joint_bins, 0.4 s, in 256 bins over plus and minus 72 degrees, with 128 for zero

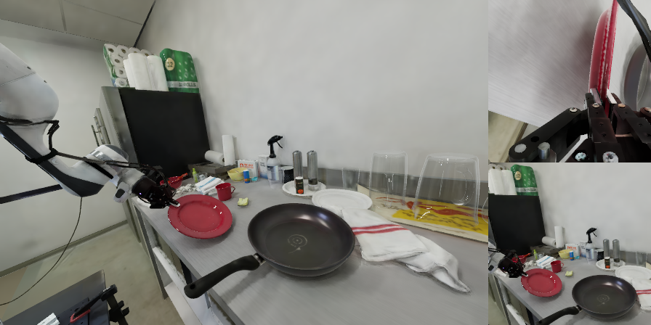R joints 44 -3 -15 -150 -76 131 -130, 459 100 120, 53 -52 -67, 41 -53 74, 4. Camera 271 -539 393, 67 71 -22, 70 -70 -13

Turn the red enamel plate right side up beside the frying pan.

131 148 131 133 117 119 145 0
